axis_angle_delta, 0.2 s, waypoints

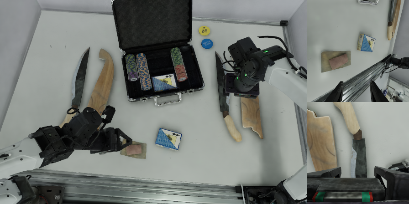R 338 -270 113, 10 -1 -100, 11 99 0, 59. L 162 101 110, 10 -68 -72, -1 -73 69, 45. Camera -5 7 851, 38 0 -92, 1 -100 0

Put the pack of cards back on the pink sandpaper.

right position: -2.0 0.0 4.2; rotation: -0.15 0.99 0.04 2.3; gripper: 6.0
left position: 0.0 -3.0 0.0; rotation: 0.37 -0.30 -0.88 24.1; gripper: 4.6
